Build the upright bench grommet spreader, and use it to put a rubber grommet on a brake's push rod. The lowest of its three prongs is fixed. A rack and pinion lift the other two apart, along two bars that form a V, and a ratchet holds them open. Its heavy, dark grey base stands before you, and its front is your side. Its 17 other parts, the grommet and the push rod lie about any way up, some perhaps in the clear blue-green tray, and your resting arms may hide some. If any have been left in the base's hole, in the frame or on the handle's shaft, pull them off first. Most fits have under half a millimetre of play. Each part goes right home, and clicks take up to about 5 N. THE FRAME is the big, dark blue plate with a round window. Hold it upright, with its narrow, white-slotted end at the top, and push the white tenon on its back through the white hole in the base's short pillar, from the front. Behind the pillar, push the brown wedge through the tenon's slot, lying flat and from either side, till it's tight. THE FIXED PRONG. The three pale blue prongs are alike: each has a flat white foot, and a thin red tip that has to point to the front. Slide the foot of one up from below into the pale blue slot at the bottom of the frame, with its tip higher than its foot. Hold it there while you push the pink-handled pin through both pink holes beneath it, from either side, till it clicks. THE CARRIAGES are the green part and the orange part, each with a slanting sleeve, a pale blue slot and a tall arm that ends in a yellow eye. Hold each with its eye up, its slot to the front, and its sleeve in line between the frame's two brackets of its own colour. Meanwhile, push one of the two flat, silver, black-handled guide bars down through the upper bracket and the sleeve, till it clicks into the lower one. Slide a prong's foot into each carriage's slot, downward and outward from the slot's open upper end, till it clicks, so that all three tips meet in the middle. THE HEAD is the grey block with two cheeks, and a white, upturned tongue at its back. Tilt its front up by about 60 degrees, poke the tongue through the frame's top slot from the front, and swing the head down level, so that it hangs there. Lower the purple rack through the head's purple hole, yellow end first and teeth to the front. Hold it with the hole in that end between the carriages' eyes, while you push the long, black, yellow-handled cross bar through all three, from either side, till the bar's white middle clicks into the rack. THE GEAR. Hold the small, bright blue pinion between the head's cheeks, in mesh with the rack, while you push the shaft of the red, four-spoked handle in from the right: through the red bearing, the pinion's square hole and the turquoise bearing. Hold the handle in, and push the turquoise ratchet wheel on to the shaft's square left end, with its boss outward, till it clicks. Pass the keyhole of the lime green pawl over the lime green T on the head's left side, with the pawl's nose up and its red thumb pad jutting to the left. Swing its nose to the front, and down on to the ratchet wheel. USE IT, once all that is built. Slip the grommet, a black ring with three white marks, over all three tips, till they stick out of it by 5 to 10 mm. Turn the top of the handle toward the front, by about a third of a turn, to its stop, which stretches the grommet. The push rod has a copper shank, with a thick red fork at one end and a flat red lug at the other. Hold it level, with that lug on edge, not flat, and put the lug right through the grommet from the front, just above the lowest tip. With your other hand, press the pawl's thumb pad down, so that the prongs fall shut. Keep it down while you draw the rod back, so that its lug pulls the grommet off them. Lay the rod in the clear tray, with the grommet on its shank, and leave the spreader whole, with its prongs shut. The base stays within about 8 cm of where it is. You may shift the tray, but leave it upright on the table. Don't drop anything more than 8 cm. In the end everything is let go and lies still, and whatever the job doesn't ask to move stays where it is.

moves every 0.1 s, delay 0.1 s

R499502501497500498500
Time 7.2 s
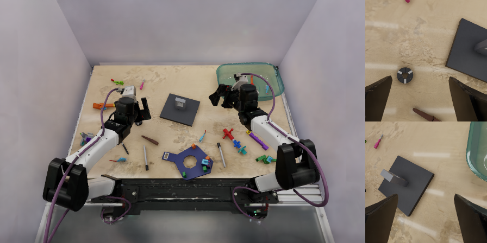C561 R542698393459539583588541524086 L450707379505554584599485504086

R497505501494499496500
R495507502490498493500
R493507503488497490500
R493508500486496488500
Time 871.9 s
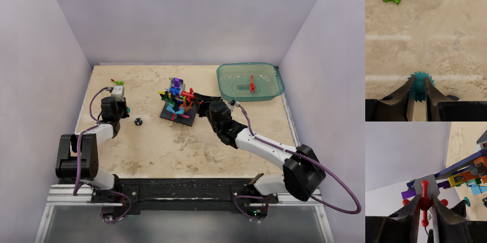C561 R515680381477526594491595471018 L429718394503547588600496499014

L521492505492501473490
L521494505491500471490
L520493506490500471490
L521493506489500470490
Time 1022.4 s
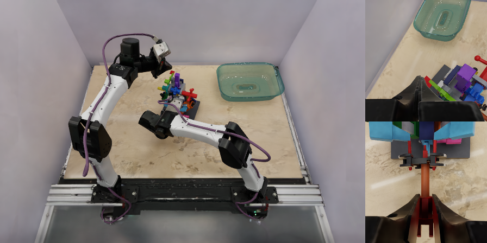C561 R488714365517567572595510469020 L490663406585529545541519411000

R501501506
R501501506
R501501506
R500501504
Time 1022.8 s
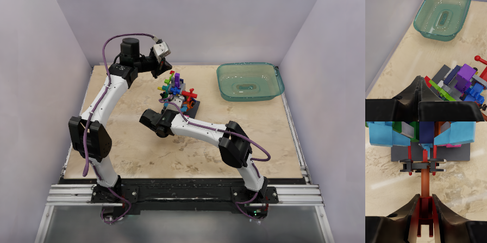C561 R488714366517567572595510469020 L490663406585529545541519411000

R500501503
hold
hold
hold
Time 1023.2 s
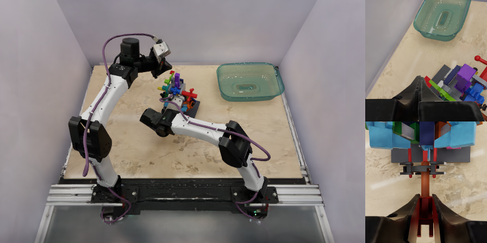C561 R488714367516567572595510469020 L490663406585529545541519411000

hold
L500504500
R500500502 L500507500
L500510500
L500512500
L501509500
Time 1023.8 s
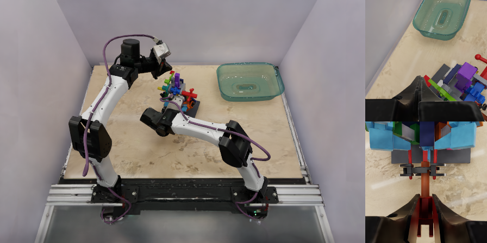C561 R488714367516567572595510469020 L490665406584530544541518410000

L501506500
L500503500
L500503500
L499504500
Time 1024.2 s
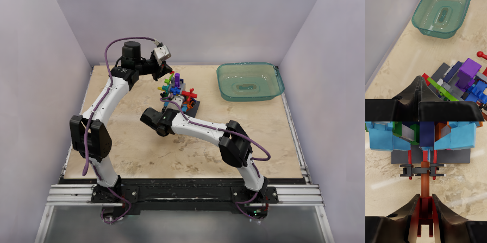C561 R488714367517567572595510469020 L490668406584530544541518410000

L500505499
L500505499
L500504499
hold
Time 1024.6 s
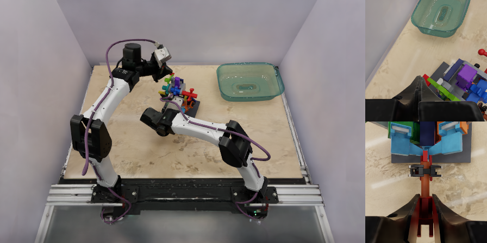C561 R488714367516568572595510469020 L490670406584530544540518410000

hold
L499497499
L499497499
L499497499
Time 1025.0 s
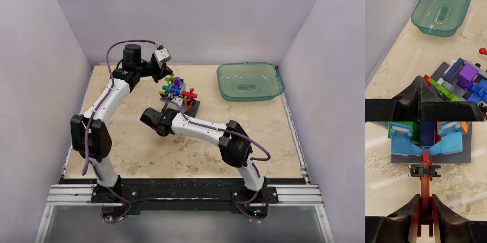C561 R488714367516568572595510469020 L490671406584530544541518410000

L500497499
hold
hold
hold
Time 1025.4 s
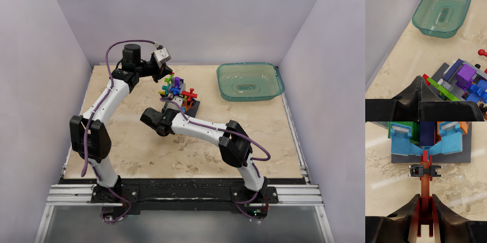C561 R488714367516568572595510469020 L490670406585529545541519411000

L500502500
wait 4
R499500498
R499500496
R497500493
R497500491
R497500489
R496501487
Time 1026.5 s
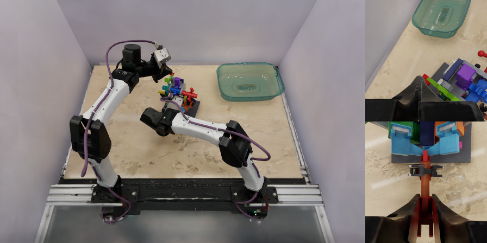C561 R488714367516568572595510469020 L490670406585529545541519411000

R496502486
R495502485
R495502486
R497503486
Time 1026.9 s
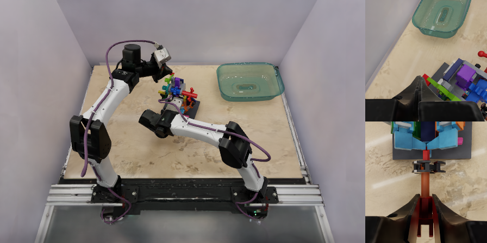C561 R487713365516567572595511469020 L490670406585529545541519411000

R498503487
R499504487
R498504487
R499505487
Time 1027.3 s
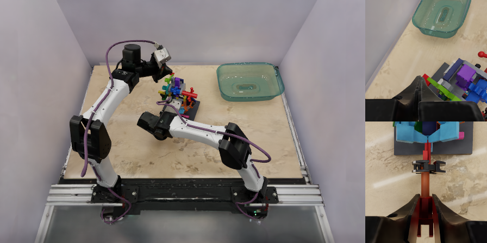C561 R486713362515568572594512469020 L490670406584529545541519411000

R499505487
R500506487500500497490
R500506486500500497490
R500507486500500497490
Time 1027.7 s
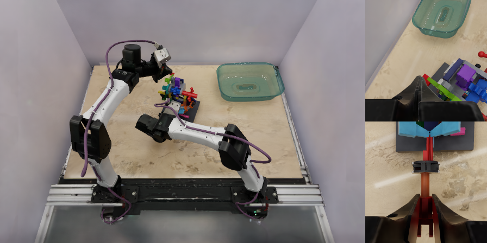C561 R485712360515567573594512470020 L490670406584529545541519411000

R501507486500501497490
R501507487499501497490
R501508487499501497490
R501508487499501496490
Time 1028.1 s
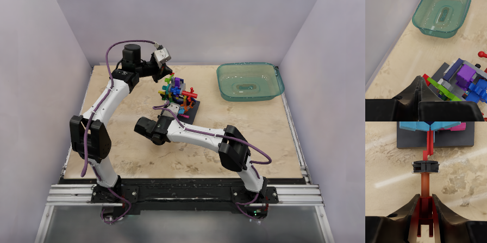C561 R484712358514567573594513470020 L490670406584529545541519411000

R502510488499500496490
R503511490499500496490
R504513492499500495490
R505513493499500495490
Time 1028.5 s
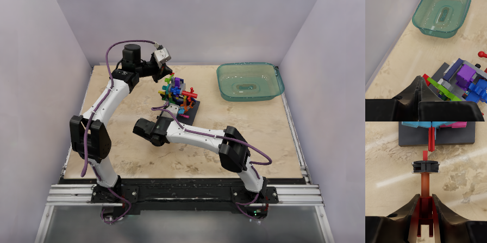C561 R483711357514567573594514470020 L490670406584529545541519411000

R505513493499500495490
R505513493499500495490
R505513493499500495490
R505512495499500496490
R505510497499501496490
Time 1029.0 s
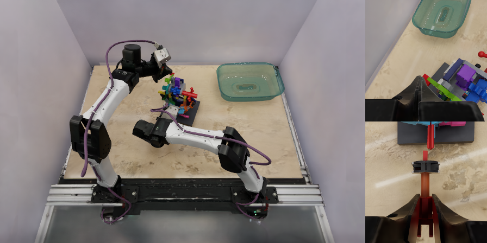C561 R483712355515566573595512470020 L490670406584529545541519411000

R503505499
hold
R499497501
R498495501
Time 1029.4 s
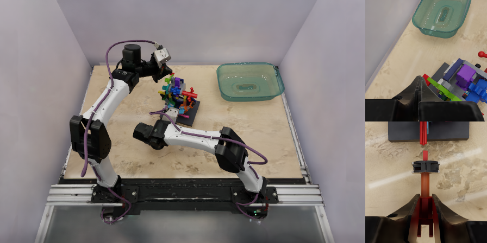C561 R485715354518567572595508469020 L490670406584529545541519411000

R497495501
R497495501
R497495501
R498496501
R499497501
hold
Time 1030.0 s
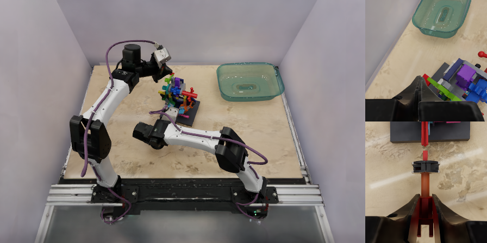C561 R484714355518566573595509469020 L490670406584529545541519411000

hold
R504497498 L500495500
R509495495 L500489500
R519492491 L500483500
R528488487 L501476501
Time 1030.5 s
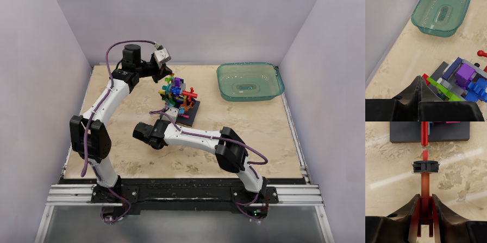C561 R485715354518567572595508469020 L490670406584530544541518410000

R534482488500501503490 L495475499
R534478493501503505490 L488481495
R537480502501506504490 L483488492
R541486511501508503490 L480485490501500500500
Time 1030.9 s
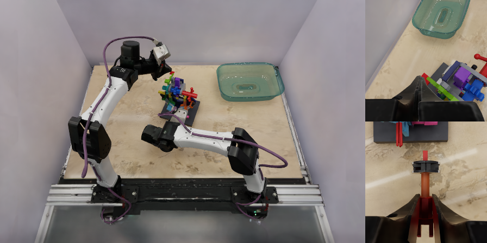C561 R495711350519567572595507468020 L489667405584531545541518411000

R537492514500508501490 L483483489
R542495520500510500490 L485484487502503500500
R540493522500510500490 L487487485501503500500
R536495518500509500490 L489491487501503500500
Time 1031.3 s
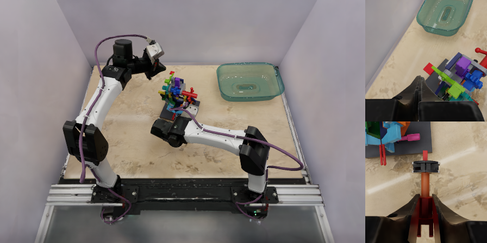C561 R505708354524567571592508461020 L483663404583531547543518412000

R538493519499510499490 L492492490501503499500
R541493519499510499490 L497493491501504499500
R537495515499508498490 L500495493501504499500
R542494516499509498490 L501496494501503499500
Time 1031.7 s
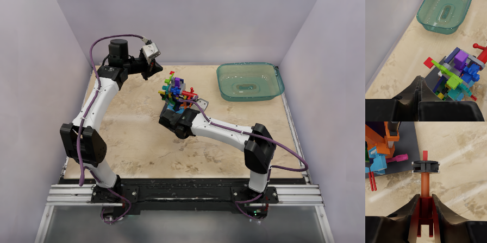C561 R514706361531566568587509451020 L481662403583531547543518412000

R544494515498509498490 L501496495501503499500
R539496513498508497490 L501495495501503499500
R543496514497509497490 L500495496
R544497513497509497490 L500495496
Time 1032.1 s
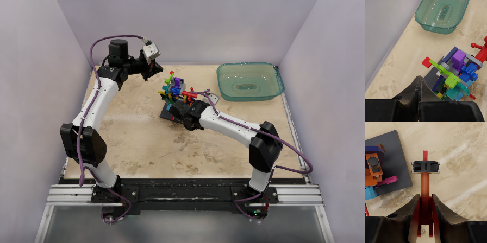C561 R525704367539566564581508442020 L481662402584531545542518411000

R539497510497508497490 L500496498
R543496510497509498490 L500497499
R545496509497509498490
R538496507497507498490
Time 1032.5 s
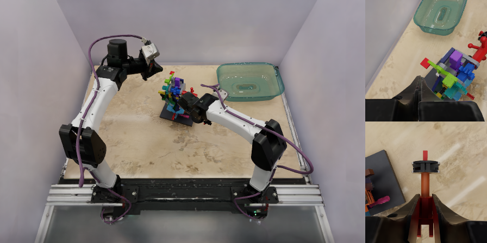C561 R535703372546566559575506435020 L481661401584530544540519410000

R542496507497509498490
R543497507497509499490
R538498506497508499490
R542497507497509499490
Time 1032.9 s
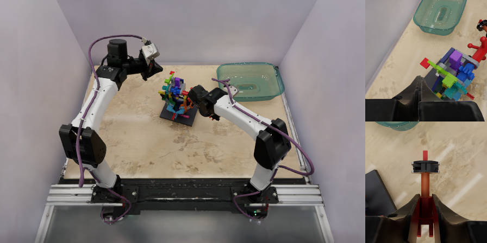C561 R546702376553566554568505427020 L481661401585530544540519410000

R543496507497509500490
R537497505497507500490
R541495506498509501490
R540494507498509501490
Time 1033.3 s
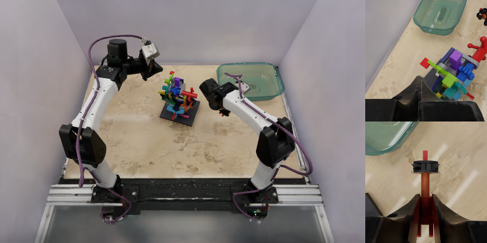C561 R558702379559566547560503420020 L481661401585530544540519410000

R535494507499508502490
R538494510499508502490
R538495511499508503490
R535496512500507503490
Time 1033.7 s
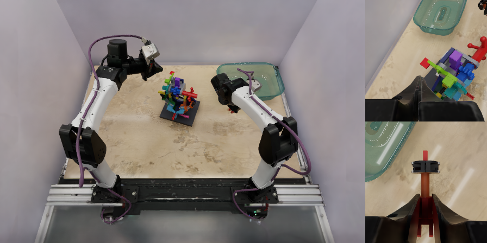C561 R570701382564566539551501414020 L481661401585530544540519410000

R536498516501507504490
R535500520501507504490
R533502523501506505490
R533505529501505505490
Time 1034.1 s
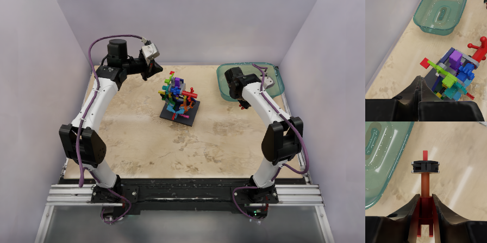C561 R583698385568565533542502409020 L481661401585530544540519410000

R531510532501504505490
R524511529501502505490
R520511531502501505490
R518511533503499505490
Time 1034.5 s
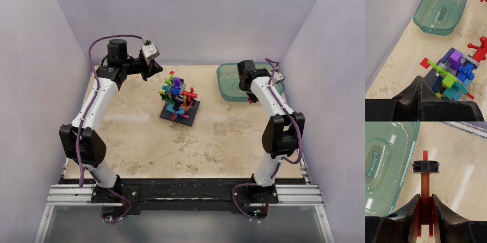C561 R594699392570565529535504406020 L481661401585530544540519410000

R516510535504499505490
R515511534504498505490
R513511532504498505490
R511510532504497505490
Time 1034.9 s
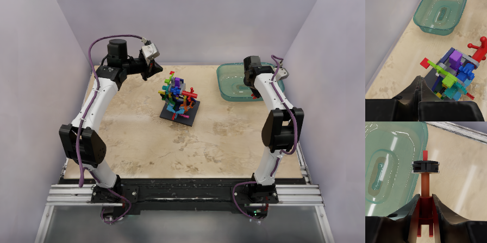C561 R599700400570565529533506406020 L481661401585530544540519410000

R510510532504497505490
R510511533505496504490
R510512533505496504490
R509512533505496504490
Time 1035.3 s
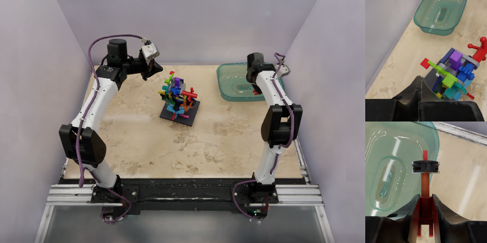C561 R603702407569565531534508406020 L481661401585530544540519410000

R509511535506495504490
R508511536506495504490
R508511535506495503490
R508511536506495503490
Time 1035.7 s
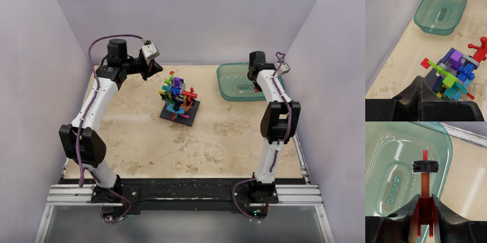C561 R605705414569565534536511407020 L481661401584530544540519411000

R507512536506495503490
R507512536506494503490
R507512536507494503490
R507512535507494503490
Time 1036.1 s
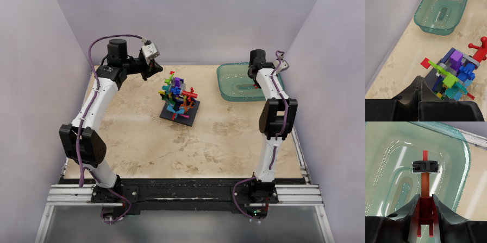C561 R607708422568563537538513408020 L481661401584530544540519411000

R506512536507494503490
R506512537507493503490
R505512537508493502490
R505513535507493502490
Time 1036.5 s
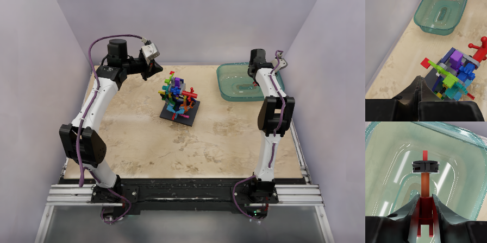C561 R609712429567562541541516410020 L481661401584530544540519410000

R506516538508493502490
R507518542509492501490
R508524543510492501490
R508527540509492501490
